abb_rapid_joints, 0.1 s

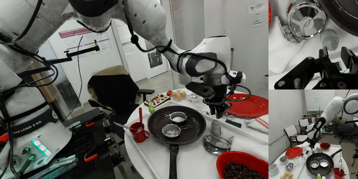R joints -9 64 -8 -80 11 144 -3, 677 -184 119, 0 -1 -100, 31 95 -1, 30. Camera 228 -453 506, 31 88 -35, 87 -41 -26
MoveAbsJ [-8.8,64.3,-7.6,-80.0,10.7,143.6,-2.8], vmax, fine, tool0;
g_MoveTo 30.4;

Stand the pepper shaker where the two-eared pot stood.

MoveAbsJ [-9.4,67.3,-7.0,-76.9,10.9,143.7,-3.0], vmax, fine, tool0;
g_MoveTo 60.0;
